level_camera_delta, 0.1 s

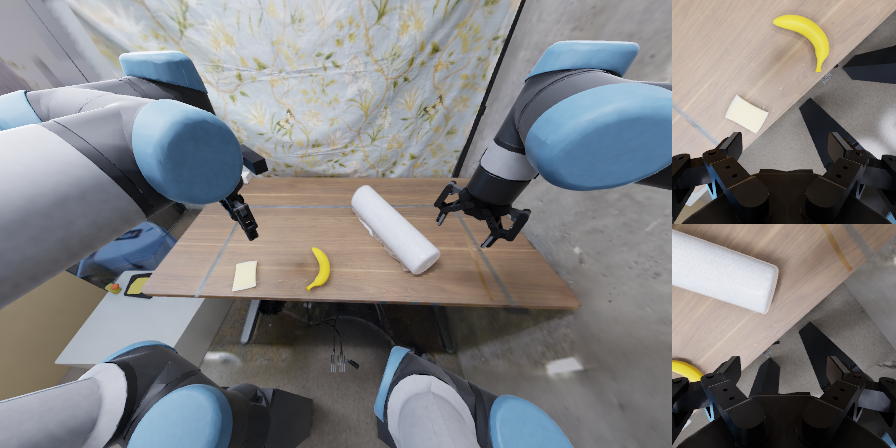R 270 320 279, -1 100 0, 71 1 -70, 85. L -222 321 308, -1 100 -1, 69 0 -72, 85. Camera 630, -1 72 69, 100 2 0

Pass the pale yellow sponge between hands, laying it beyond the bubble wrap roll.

L496513510496516500500
